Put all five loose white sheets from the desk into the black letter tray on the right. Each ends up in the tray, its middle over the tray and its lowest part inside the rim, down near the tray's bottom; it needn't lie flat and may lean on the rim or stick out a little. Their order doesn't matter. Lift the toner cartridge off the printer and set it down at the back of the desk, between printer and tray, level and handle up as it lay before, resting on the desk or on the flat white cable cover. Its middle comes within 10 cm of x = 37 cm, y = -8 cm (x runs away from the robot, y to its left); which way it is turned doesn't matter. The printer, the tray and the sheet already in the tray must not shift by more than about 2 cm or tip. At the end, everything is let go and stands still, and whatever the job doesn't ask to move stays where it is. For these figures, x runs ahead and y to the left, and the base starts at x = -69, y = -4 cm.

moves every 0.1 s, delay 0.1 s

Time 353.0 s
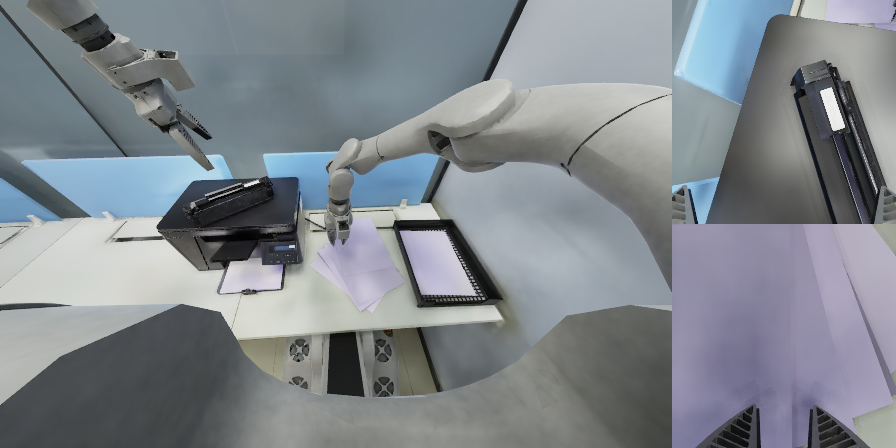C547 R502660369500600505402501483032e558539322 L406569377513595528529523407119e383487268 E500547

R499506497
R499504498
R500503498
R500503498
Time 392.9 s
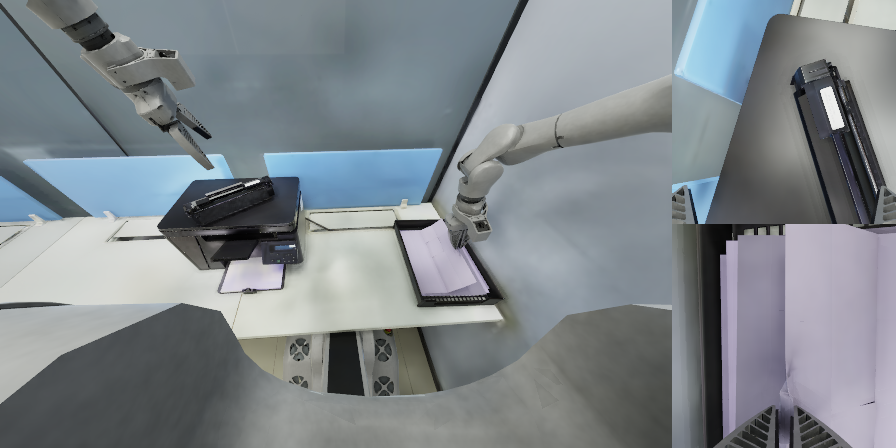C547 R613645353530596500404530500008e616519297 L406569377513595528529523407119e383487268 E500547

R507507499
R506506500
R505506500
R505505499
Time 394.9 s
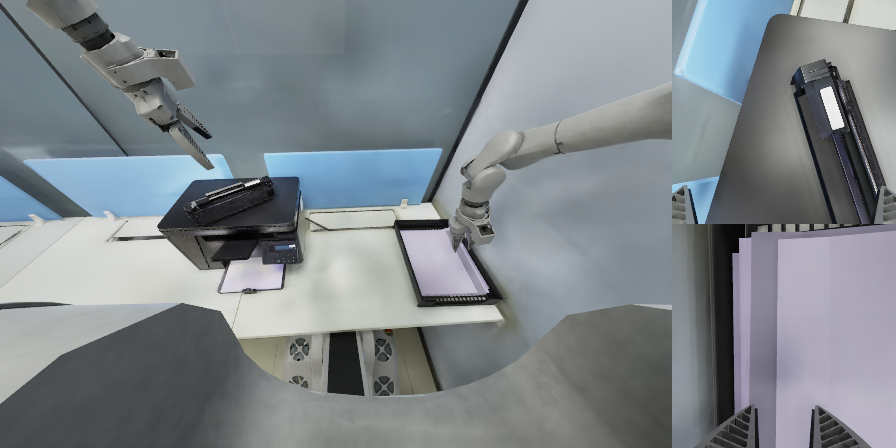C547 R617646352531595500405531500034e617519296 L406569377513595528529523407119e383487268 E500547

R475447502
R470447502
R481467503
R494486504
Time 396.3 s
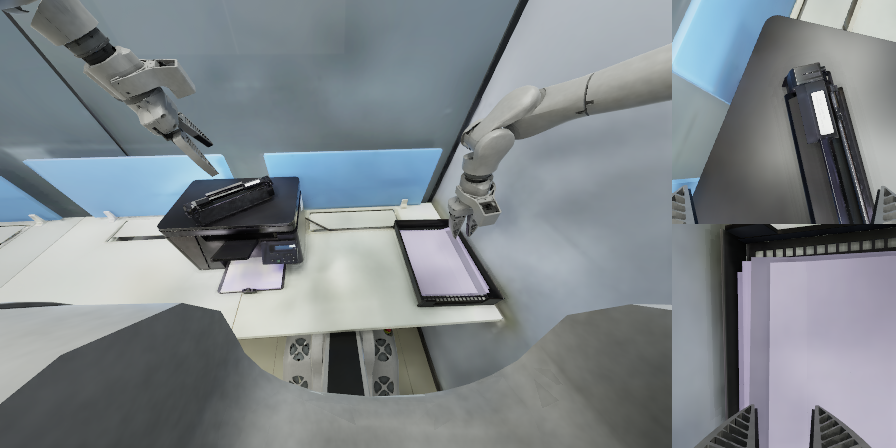C547 R608627352531595500405531500034e617509294 L407574373518595527538518409119e381491267 E500547

L508529483496489488500e493514489
L505524486497492491500e496508491
L505513498500494494500
L508521499499494493500
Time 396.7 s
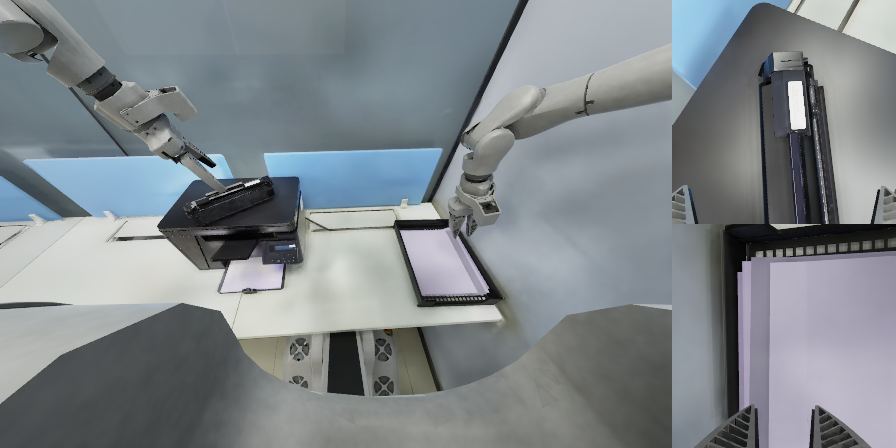C547 R608627352531595500405531500034e617509294 L410584368527593524550508414119e379495264 E500547

L507529493497495493500
L506528496497498495500
L506524500498499497500
L504521501
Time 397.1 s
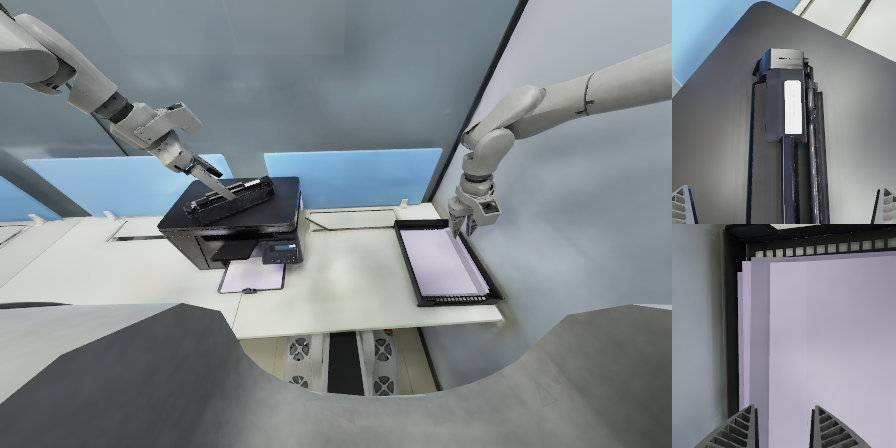C547 R607627352531595500405531500034e617509294 L413593367533591524555503416119e378499264 E500547

L504517500499500499500
L503513500e504492507
L503511500499501498500e505490507
L501498507
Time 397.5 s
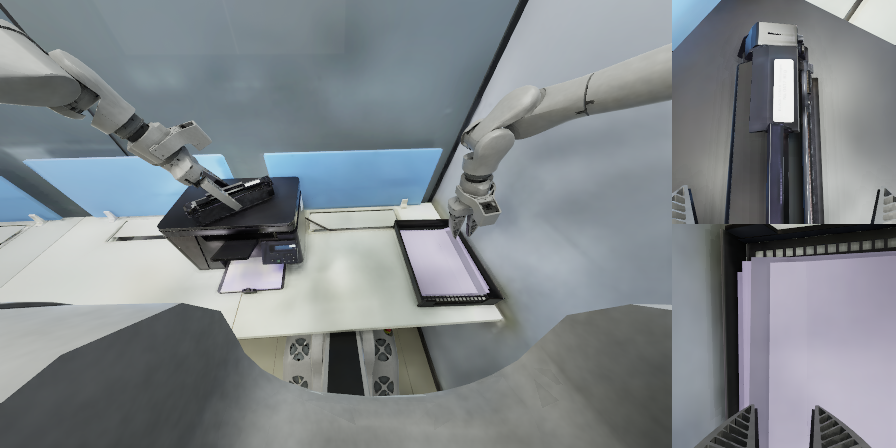C547 R607627352531595500405531500034e617509294 L414601366534591522555499416119e378499266 E500547

L501502504
L502505501
L502506500
L502506500e503494505
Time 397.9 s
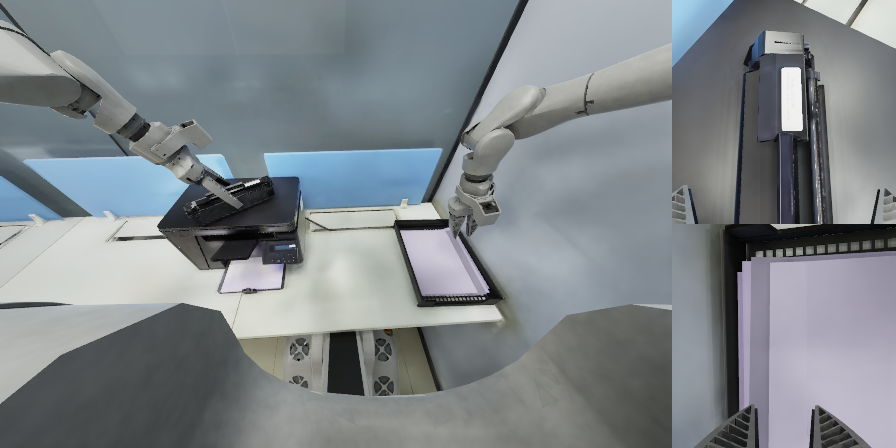C547 R607627352531595500405531500034e617509294 L414602368535591523554500416119e379497267 E500547

L502505501499500499500e504493505
L500498504
hold
hold
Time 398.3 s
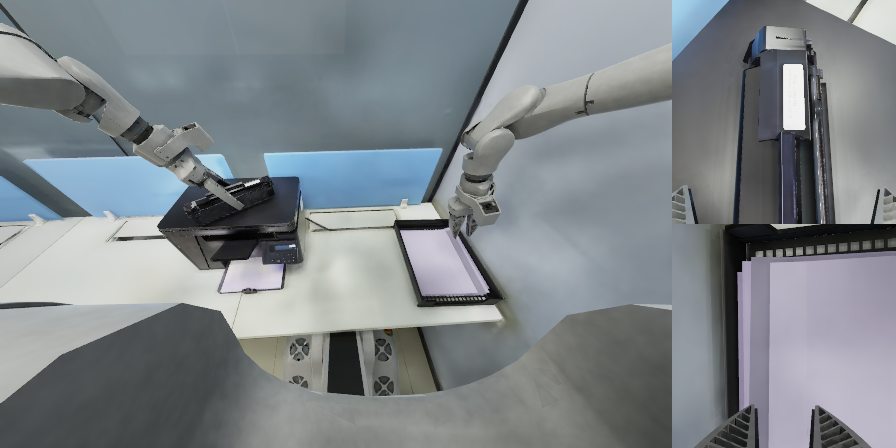C547 R607627352531595500405531500034e617509294 L415603368535591523555500416119e380496269 E500547

hold
L501500500500500500460
L501500500500500500460
L501500500500500500460
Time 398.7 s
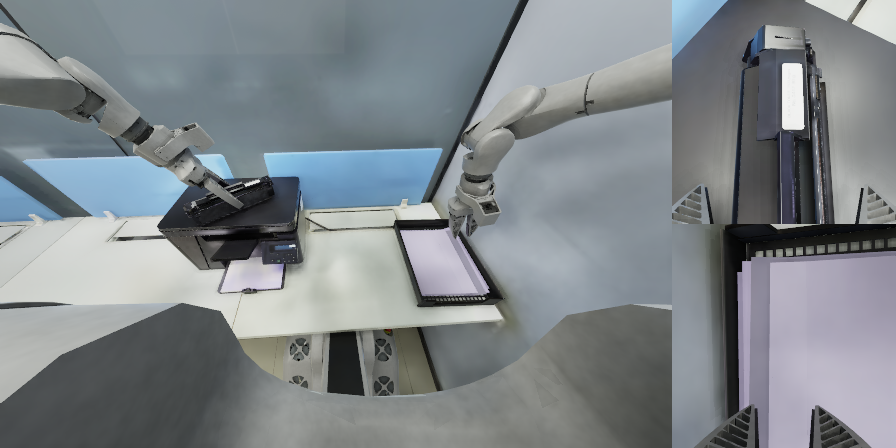C547 R607627352531595500405531500034e617509294 L415603368535591522555499416087e380496269 E500547

L501500500500500500460
L500500500500500500460
L500500499500500500460
L500500499500500500460
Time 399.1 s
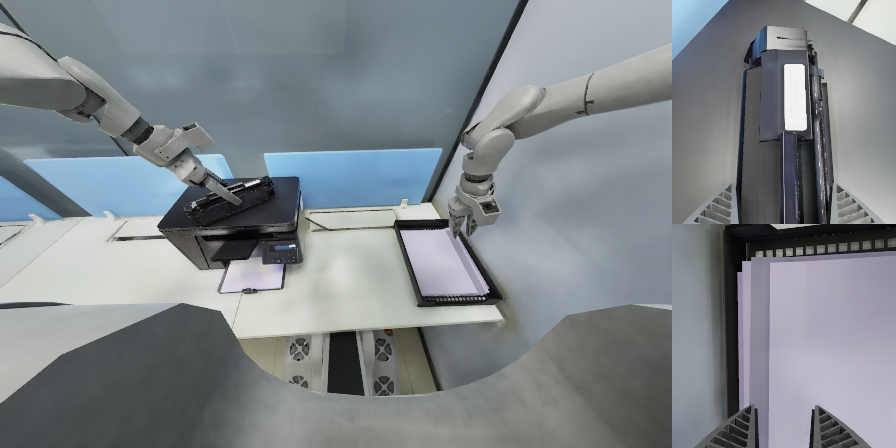C547 R607627352531595500405531500034e617509294 L415603368535591523555499416060e380496269 E500547

L500500500500500500460
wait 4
L509482502
L518463504
L531468510501499500490
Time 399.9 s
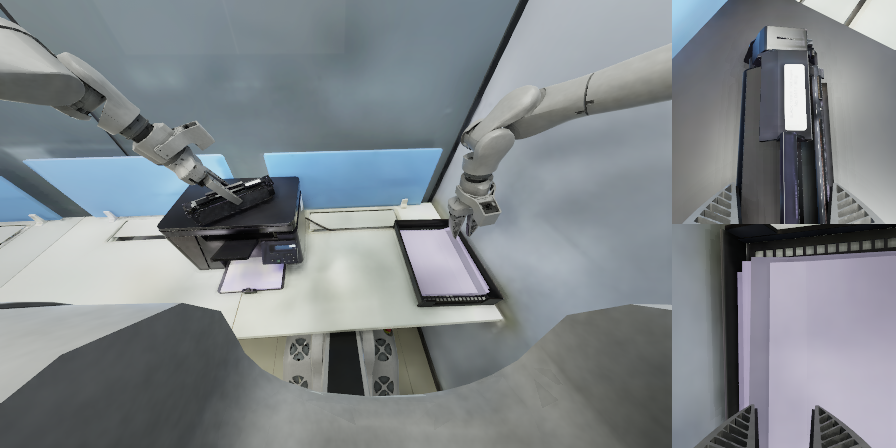C547 R607627352531595500405531500034e617509294 L417600368535591522555499416060e381494269 E500547

L534486511501498500490
L535500507499498500490
L522502504
L522503504500499501490
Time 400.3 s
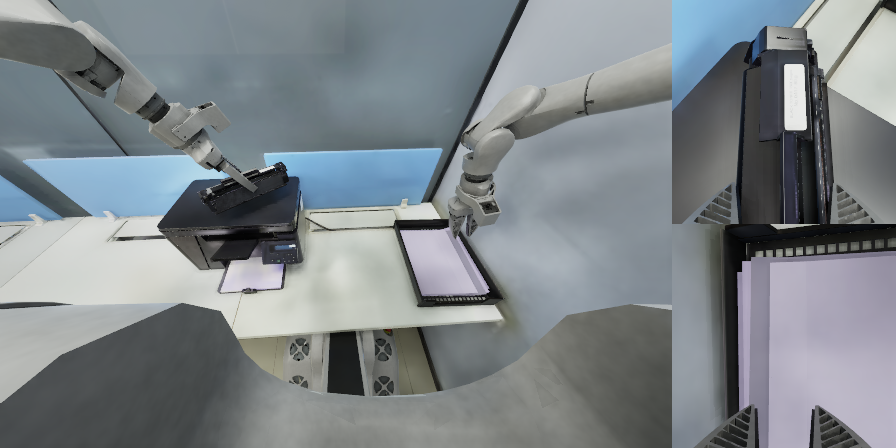C547 R607627352531595500405531500034e617509294 L430593372536590524557499418060e384488273 E500547

L530502508
L538501508500499500490e516487521
L522503504e512490515
L523501505500499501490
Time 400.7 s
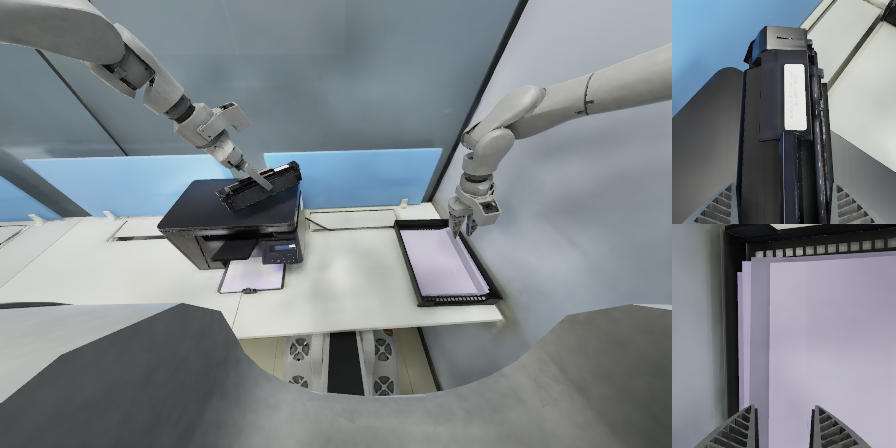C547 R607627352531595500405531500034e617509294 L441594375535590525559499419060e389484279 E500547

L531499509
L537501509499499501490
L522503505
L522503505500499501490e509501514
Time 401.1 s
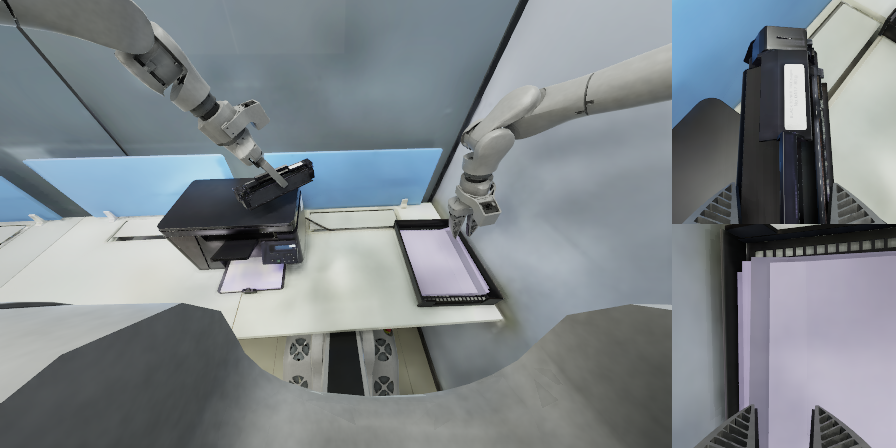C547 R608627352531595500405531500034e617509294 L452594378534591525561499421060e394481285 E500547

L530501508e511502517
L537503507499498500490
L522505504
L523502506
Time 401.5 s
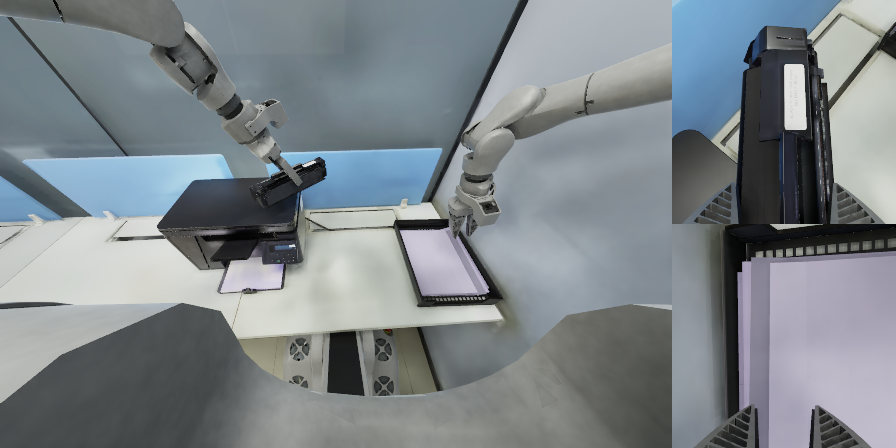C547 R607627352531595500405531500034e617509294 L463594380533591526563499422060e400481292 E500547

L530501509501499500490
L538500510501498499490
L525501507
L525500507
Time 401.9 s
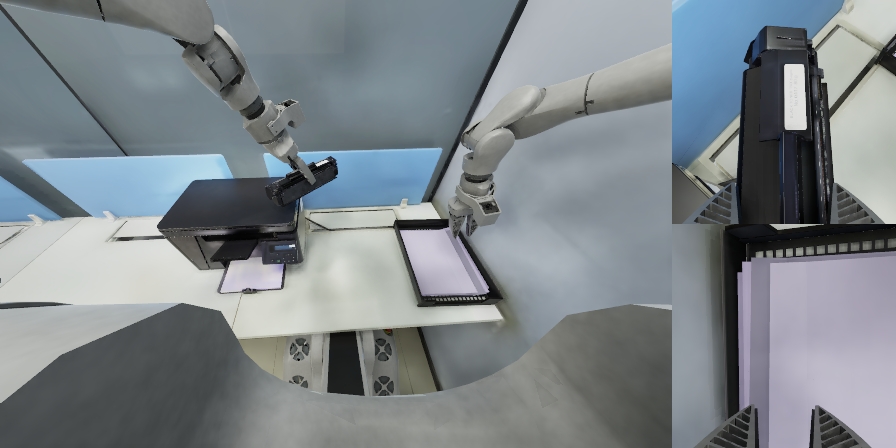C547 R607627352531595500405531500034e617509294 L474594383533591527565499424060e406480297 E500547

L532499510500499500490
L540499511500498500490
L525500507e514505513
L526501506e512507512
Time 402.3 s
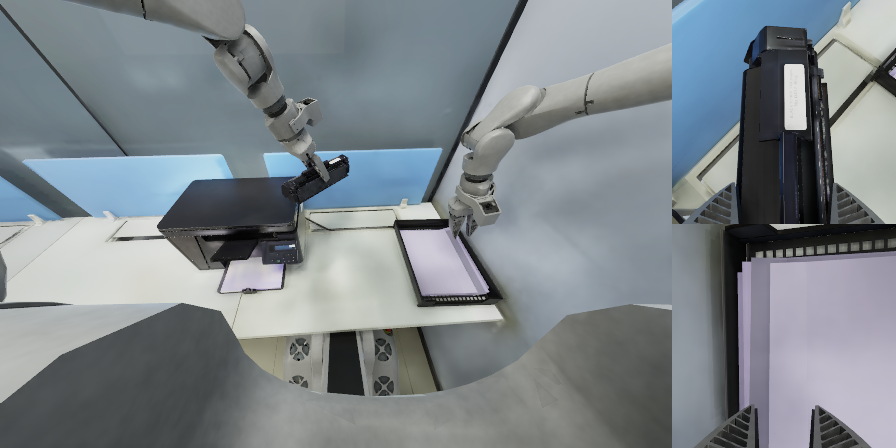C547 R607627352531595500405531500034e617509294 L485594386532591528567499425060e415479303 E500547

L529504507500498500490
L537503508
L526500506
L525504507500498500490
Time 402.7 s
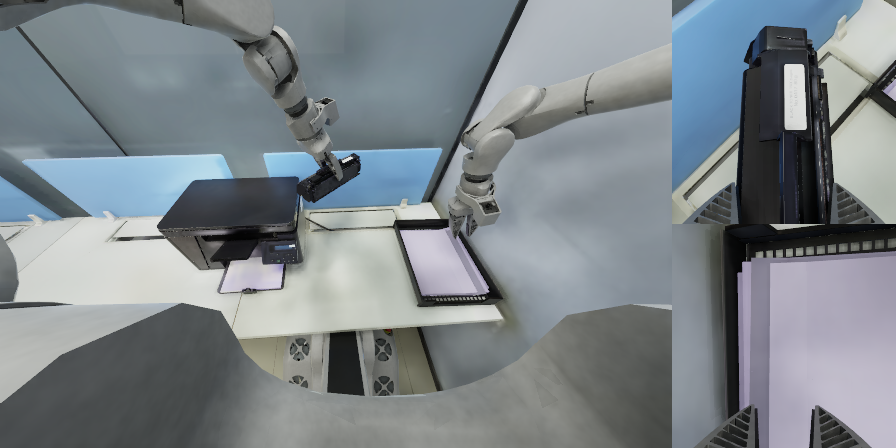C547 R607627352531595500405531500034e617509294 L496595389531591528568499427060e422481308 E500547

L531508510500497500490
L539510511501498499490
L525507506e516510510
L519515504
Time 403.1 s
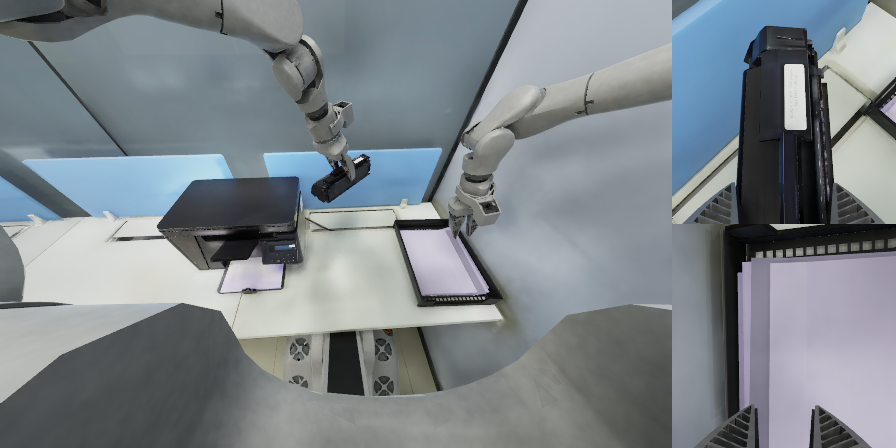C547 R607627352531595500405531500034e617509294 L506598392531591530570500429060e431483312 E500547

L518525506
L521531508500499500490
L514519506
L508522504
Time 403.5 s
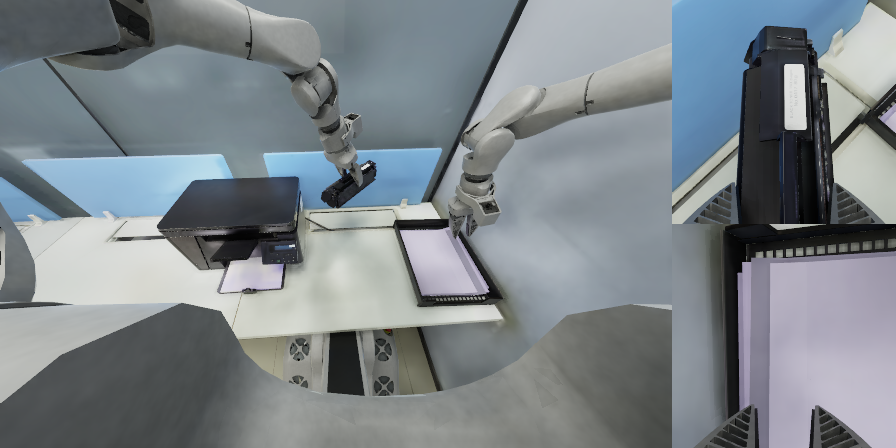C547 R607627352531595500405531500034e617509294 L513606395531590530571499430060e437489316 E500547

L505530505
L504538505
L505524502e502520508
L504524502e501522507
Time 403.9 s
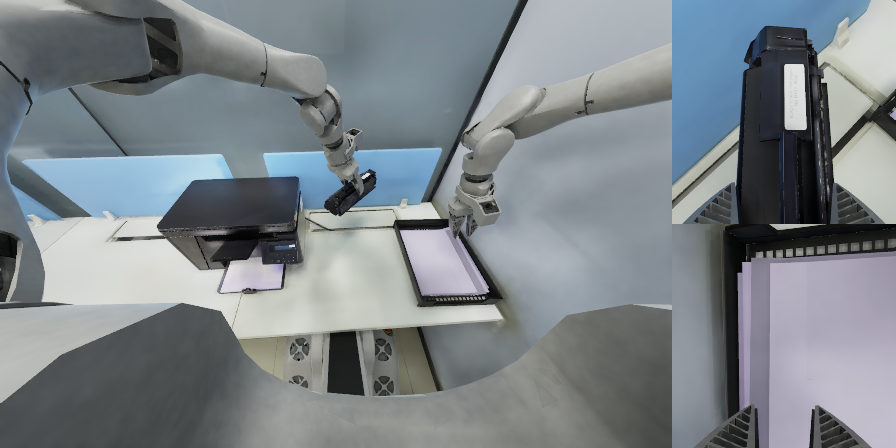C547 R607627352531595500405531500034e617509294 L515617396530591530571499430060e440496319 E500547

L503531504
L502539504
L504524502
L504524502500499500490
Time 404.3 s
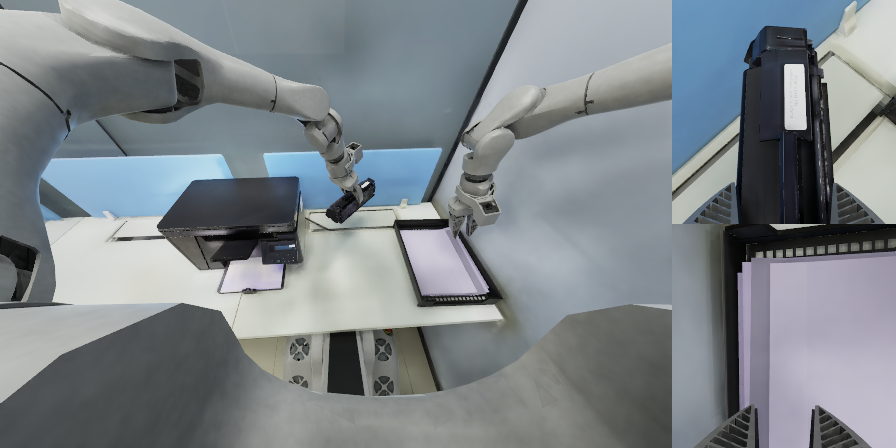C547 R607627352531595500405531500034e617509294 L516629397530591530571499430060e442504322 E500547

L504530505
L503538504
L503525501e504521503
L504524502e504522503
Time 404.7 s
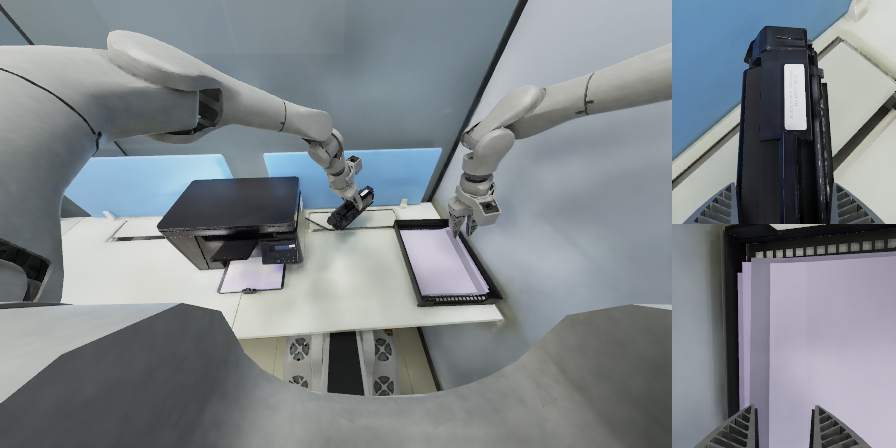C547 R607627352531595500405531500034e617509294 L516640399530591530572499430060e445512324 E500547

L504531503
L503536503
L505524501
L504520502
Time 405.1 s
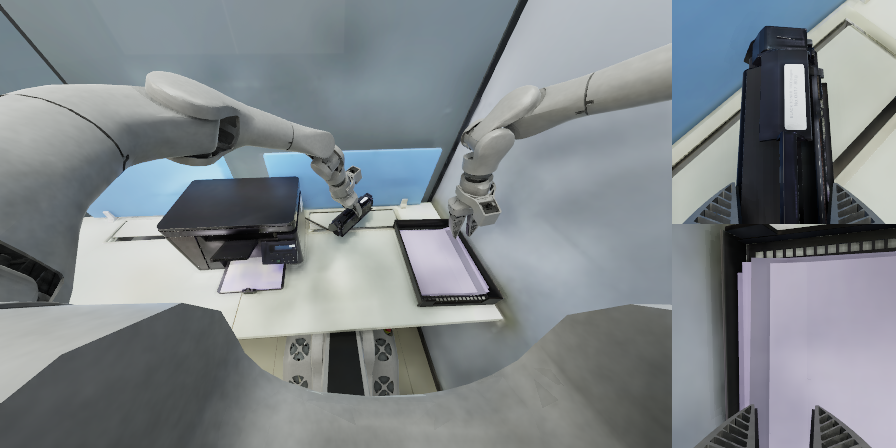C547 R607627352531595500405531500034e617509294 L517651400530591530572499431060e448520324 E500547

L504519502
L503519502
L503515501
L502511502
